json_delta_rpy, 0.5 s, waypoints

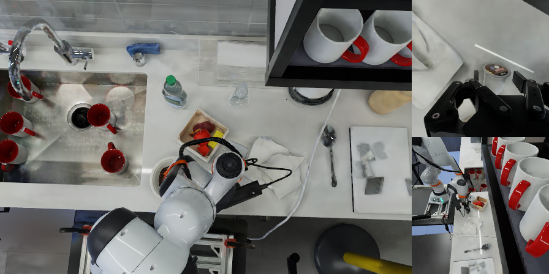R 281 -209 38, 1 -2 -100, -43 90 -2, 63. Camera 158 -155 1413, 18 2 -98, 8 -100 0

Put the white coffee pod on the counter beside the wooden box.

{"arm": {"position": {"x": -4.1, "y": 0.3, "z": 75.3}, "rotation": {"roll": 0.5, "pitch": 0.0, "yaw": -1.1}}}
